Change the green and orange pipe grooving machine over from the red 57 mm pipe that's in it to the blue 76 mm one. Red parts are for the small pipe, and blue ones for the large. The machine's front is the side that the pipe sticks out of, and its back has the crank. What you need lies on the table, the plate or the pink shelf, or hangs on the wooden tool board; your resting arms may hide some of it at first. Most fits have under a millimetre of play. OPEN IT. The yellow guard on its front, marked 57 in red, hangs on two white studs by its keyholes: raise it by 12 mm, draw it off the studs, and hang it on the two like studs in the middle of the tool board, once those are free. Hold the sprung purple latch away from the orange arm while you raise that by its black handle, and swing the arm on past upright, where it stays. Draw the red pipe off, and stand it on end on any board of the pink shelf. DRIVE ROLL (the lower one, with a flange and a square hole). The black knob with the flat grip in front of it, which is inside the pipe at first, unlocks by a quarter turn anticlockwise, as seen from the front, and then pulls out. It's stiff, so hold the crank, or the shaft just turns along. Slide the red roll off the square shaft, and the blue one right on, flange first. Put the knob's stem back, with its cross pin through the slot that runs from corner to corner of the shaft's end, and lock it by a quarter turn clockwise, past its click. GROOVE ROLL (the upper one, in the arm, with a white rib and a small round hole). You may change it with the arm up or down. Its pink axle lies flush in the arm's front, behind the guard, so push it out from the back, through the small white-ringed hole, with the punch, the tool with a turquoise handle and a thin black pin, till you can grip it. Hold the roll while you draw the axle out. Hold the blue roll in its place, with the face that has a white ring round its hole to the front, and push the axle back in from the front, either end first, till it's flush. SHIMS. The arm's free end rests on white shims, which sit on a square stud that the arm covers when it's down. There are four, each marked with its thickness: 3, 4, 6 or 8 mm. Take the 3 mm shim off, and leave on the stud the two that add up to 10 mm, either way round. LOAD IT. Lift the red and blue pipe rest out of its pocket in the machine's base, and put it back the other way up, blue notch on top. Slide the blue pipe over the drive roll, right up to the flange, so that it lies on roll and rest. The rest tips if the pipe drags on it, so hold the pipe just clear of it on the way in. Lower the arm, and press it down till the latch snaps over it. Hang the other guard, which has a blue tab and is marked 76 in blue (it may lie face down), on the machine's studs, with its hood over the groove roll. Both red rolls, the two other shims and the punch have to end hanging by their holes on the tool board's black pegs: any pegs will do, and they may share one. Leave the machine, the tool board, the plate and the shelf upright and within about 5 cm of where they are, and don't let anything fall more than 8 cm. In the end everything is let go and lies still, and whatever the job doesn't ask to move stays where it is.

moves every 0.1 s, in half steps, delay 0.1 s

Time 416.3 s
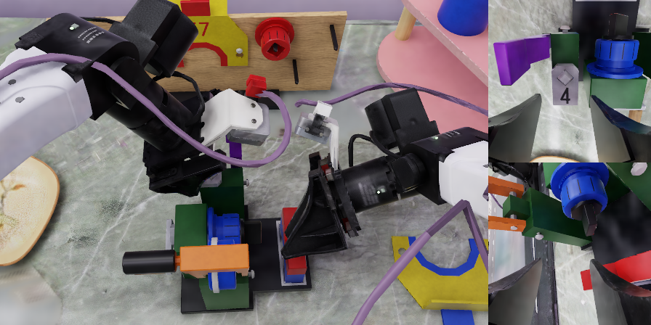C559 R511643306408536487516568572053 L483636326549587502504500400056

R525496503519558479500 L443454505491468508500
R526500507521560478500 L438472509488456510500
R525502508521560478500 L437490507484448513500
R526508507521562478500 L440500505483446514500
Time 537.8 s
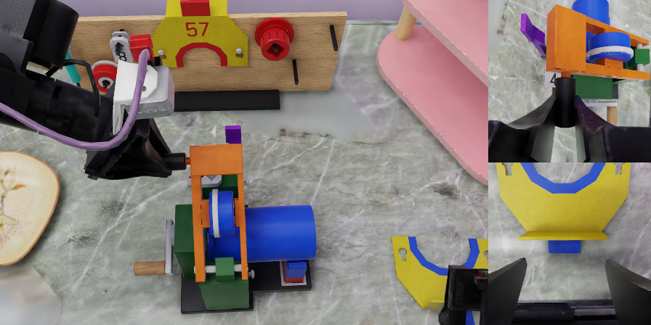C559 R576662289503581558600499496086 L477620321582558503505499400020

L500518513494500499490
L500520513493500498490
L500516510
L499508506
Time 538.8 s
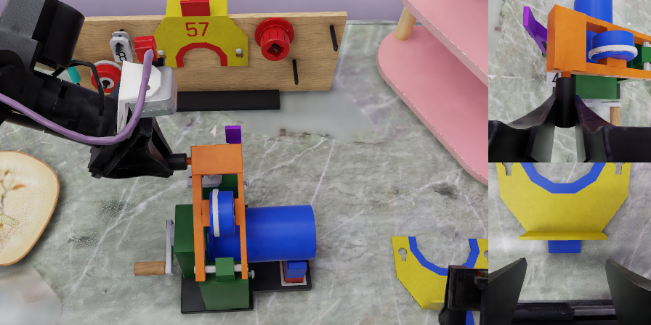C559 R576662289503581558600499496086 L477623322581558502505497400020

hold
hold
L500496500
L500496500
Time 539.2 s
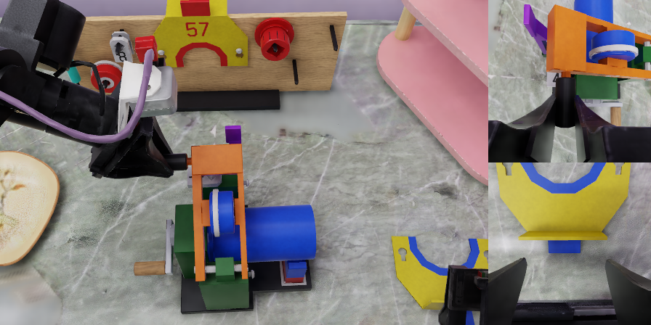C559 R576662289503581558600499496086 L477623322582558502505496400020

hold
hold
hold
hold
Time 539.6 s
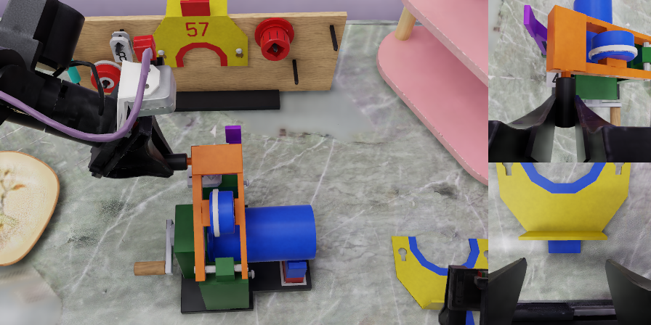C559 R576662289503581558600499496086 L477623322582557501505496400020

L500502503
L499508506
L499514508
L500518510
L500518510
L500518510
L500520510500500500490
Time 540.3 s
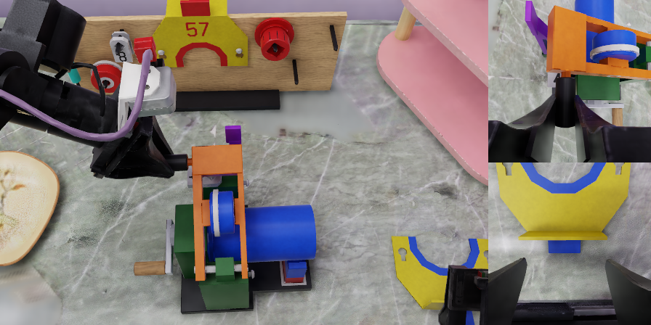C559 R576662289503581558600499496086 L477625323582557501505495400020

L500522510
L500522510
L500522510500500500490
L500518510
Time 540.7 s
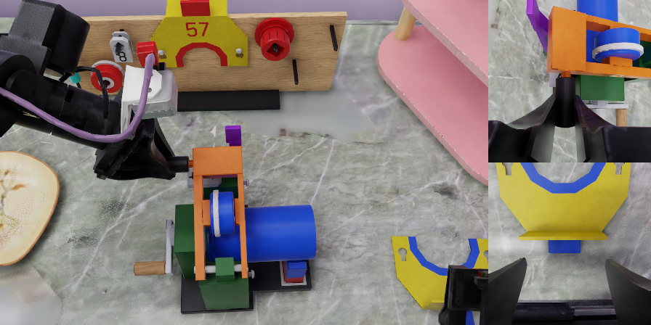C559 R576662289503581558600499496086 L477628324582557501505494400020

L502518509
L502520509500500500490
L500522510
L500528510
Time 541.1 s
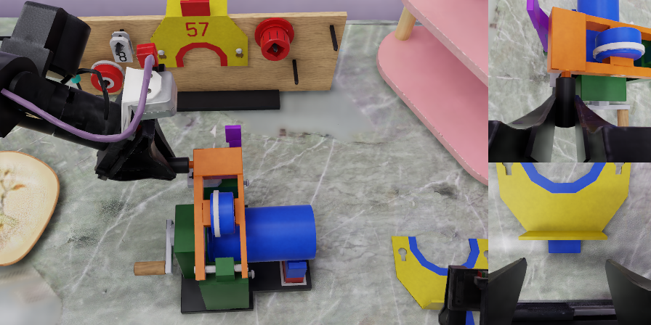C559 R576662289503581558600499496086 L477629325583556500505493400020

L500532510500500503490
L502534512
L502536512
L500540510499500506490
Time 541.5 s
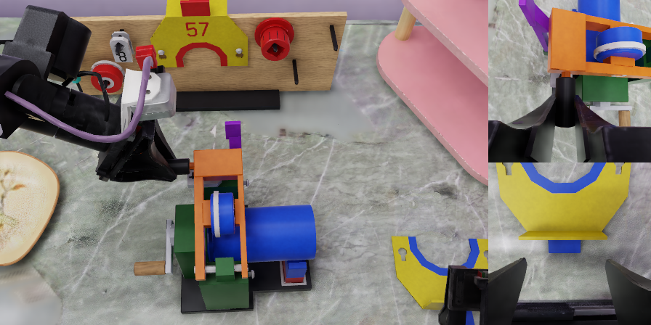C559 R576662289503581558600499496086 L477630325584555500505492400020

L502536509
L502530506
L502530506502500506490
L502530506502500506490
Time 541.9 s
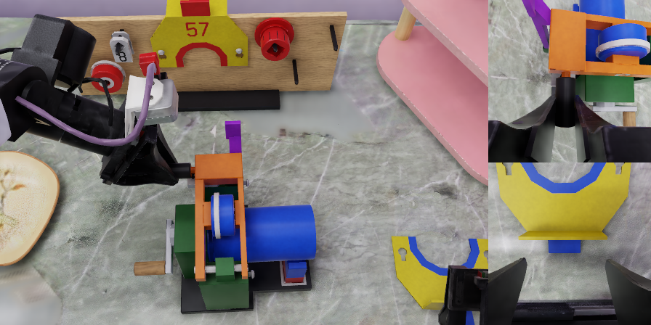C559 R576662289503581558600499496086 L477634325584555499505491401020

L502532506502500506490
L502532506502500506490
L502530506502500506490
L500534503501500507490
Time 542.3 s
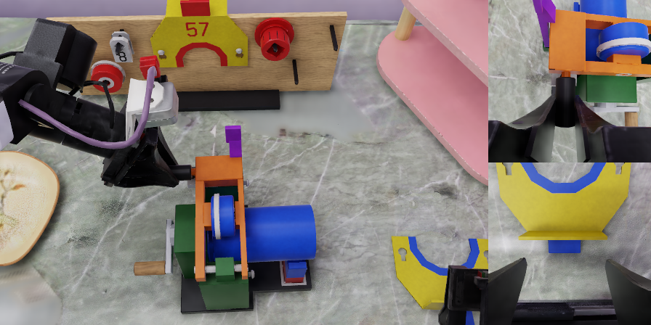C559 R576662289503581558600499496086 L477635326584554499505490401020

L500538500499500508490
L500538500500500510490
L500538500500500510490
L500500500500500500490
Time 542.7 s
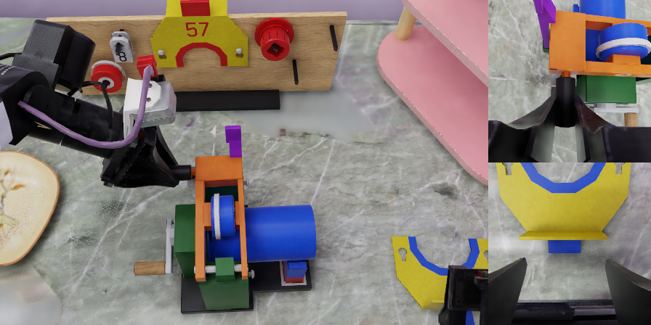C559 R576662289503581558600499496086 L477635326585553498505490401020

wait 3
L500496497501500504490
L499490496503500507490
L499486493503500510490
L499480493504500512490
L499476493504500515490
L501472494508500514490
L502468499510500512490
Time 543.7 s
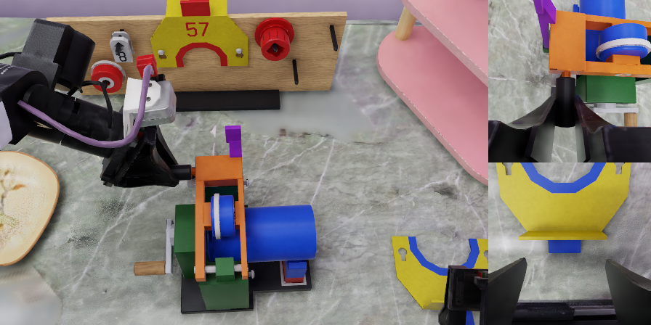C559 R576662289503581558600499496086 L477635326585553498505490401020

L500500500500500500490
hold
hold
L503500495
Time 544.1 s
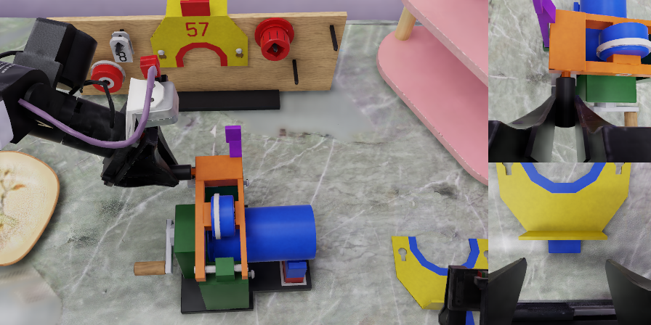C559 R576662289503581558600499496086 L477635326584555499505490401020

R496508508507500502471 L503500495498502501527
R493518516513500503471 L502500496498502501527
R492530519515498503478 L502500496498500501523
R492530522518500503500
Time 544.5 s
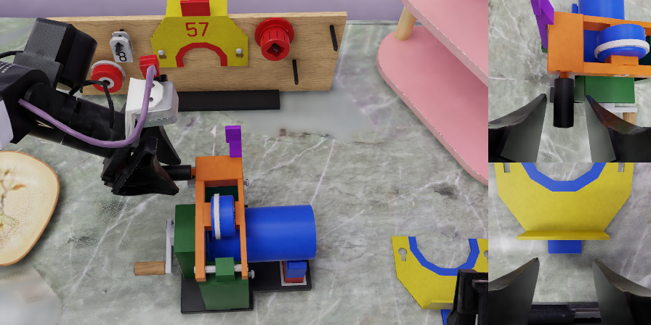C559 R576663288503581559600499496059 L477635325584554498504490401044

R495526522517500502500 L485490494498502501500
R496522521514500501500 L472480487497504500500
R496518521511500501500 L459470487
R498514520508500501500 L455460495
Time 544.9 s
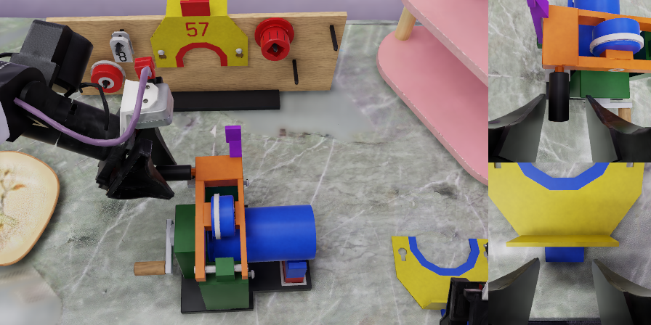C559 R576670288503579561600500496058 L475635324584554496504487401045

R497508518508500501500 L455462495
R497502518507500502500 L458468496501504502500
R496500514507500502500 L465480492
R496498514 L472482497
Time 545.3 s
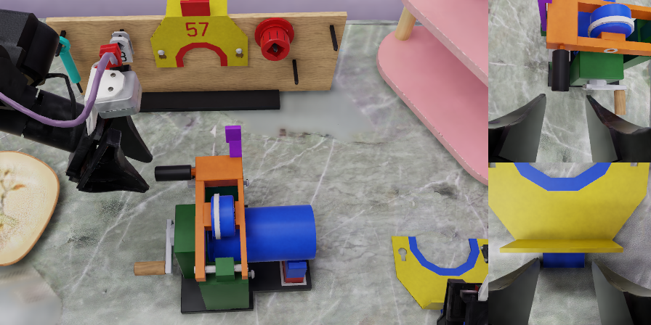C559 R576672289503578562600500496058 L468630324584554497504488401045

R496498511 L477486500501502502500
R495498509 L480488504
R495498509 L481488505
R496498508 L483486508504500502500
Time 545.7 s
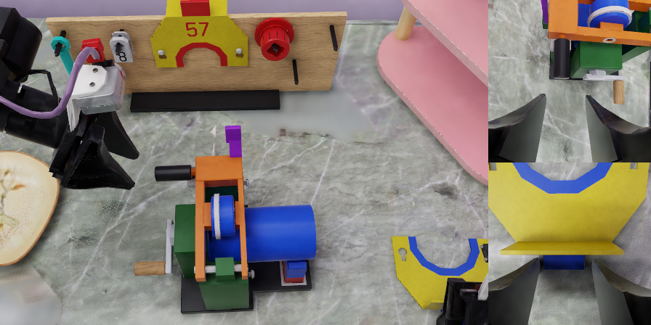C559 R576672289503578563600500496058 L464628324584554497504488401045

R497500505 L485484510
R498500504 L485486510
L488490507
L494494505
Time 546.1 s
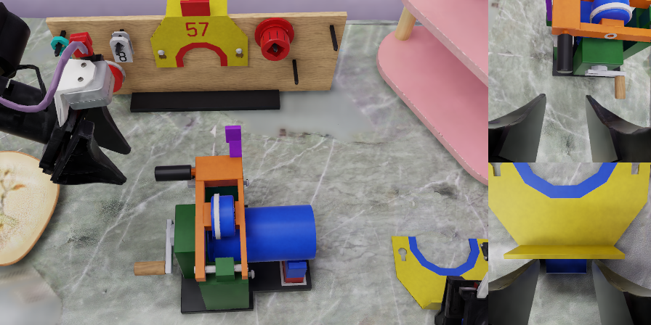C559 R575672290502577564600501496058 L462627325584554498505490401045

L497496503
L498496501
L498496504
L498496504
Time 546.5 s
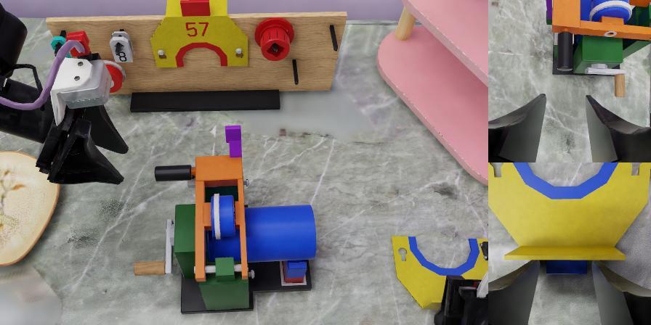C559 R575672291502577564600501496058 L461626325584554498504490401045

L498496504
hold
hold
hold
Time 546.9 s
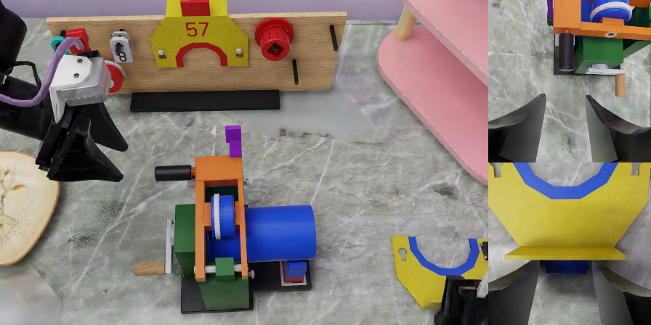C559 R575672291502577564600501496058 L461626325584554498504490401045

hold
hold
R500500497499500498495
R502502499499500498495
R502502499499500498493
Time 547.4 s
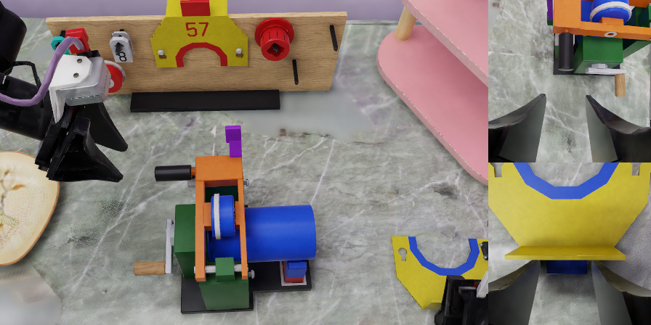C559 R575672291502577564600501496057 L461626325584554498504490401045

R503502497499500498493
R502502499500500500493
R502500499498500501493
R500502497498500501493
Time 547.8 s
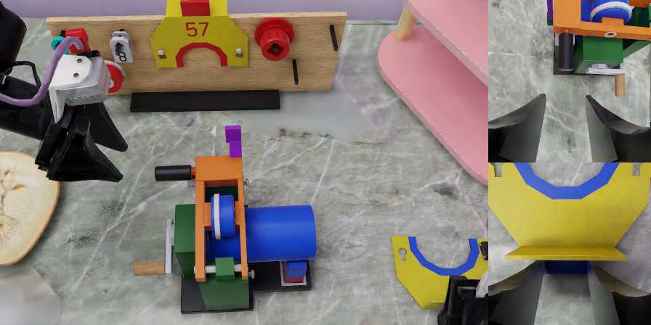C559 R575672291502577564600500497047 L461626325584554498504490401045

R499500498498500501493
R499500498498500501493
R499500498498500501495
R495492497497494503495
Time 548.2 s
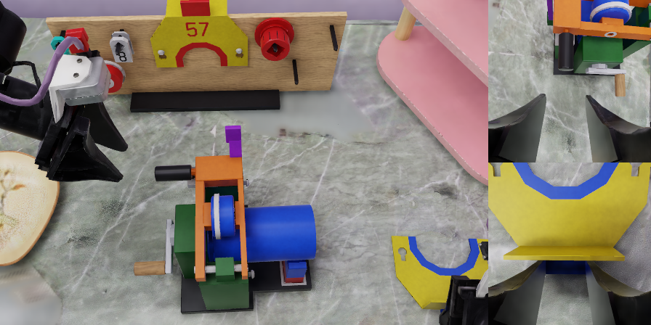C559 R575672291502577564600500496044 L461626325584554498504490401045

R492484493495490504506
R492476496497484503500
R490468498497480503500
R497456505498474501500
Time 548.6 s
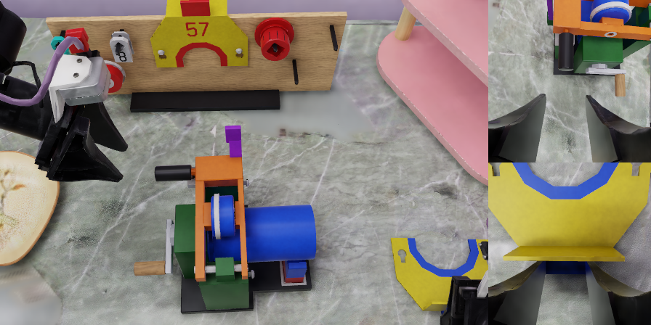C559 R575672290501578563600500498044 L461626325584554498504490401045

R503448513503470500500
R512442521504470499500
R515438529507468497500
R518436535509466495500
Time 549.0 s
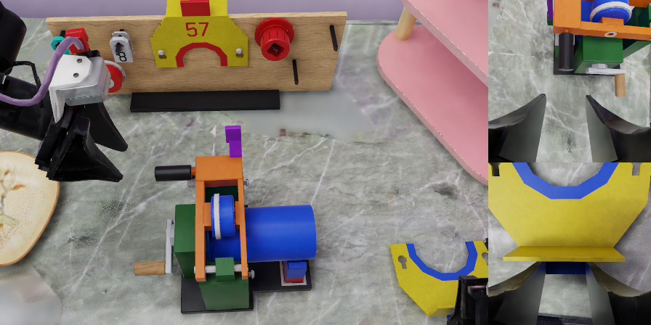C559 R577669289493582557600503507044 L461626325584554498504490401045

R519436536511466494500
R519444536512472496500
R515452531513478494500
R514458530513482494500
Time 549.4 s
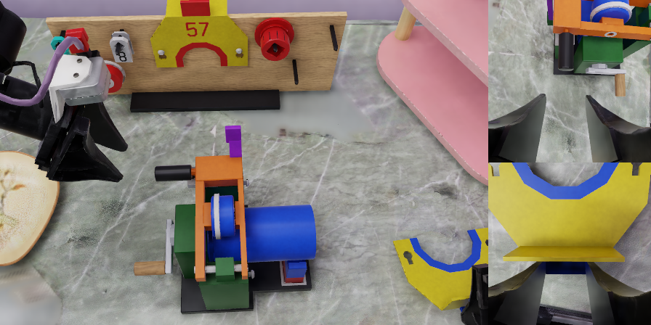C559 R580664291487583554599504517044 L461626325584554498504490401045

R514460527511486494500
R517458527511490494500
R517460527511492494500
R512464524512494496500
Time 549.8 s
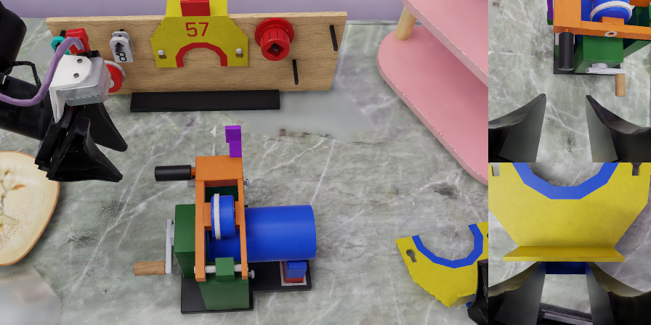C559 R581663292486583553598503521044 L461626325584554498504490401045

R508466522512494496500
R505468519513494497500
R505468519513496497500
R504468520512496498500
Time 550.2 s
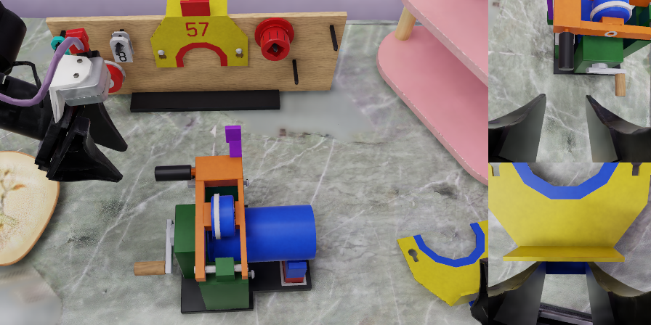C559 R582663292486584553597503522044 L461626325584555498504490401045

R504468520512496498500
R502472519512496498500
R502482512507498499500
R500494503
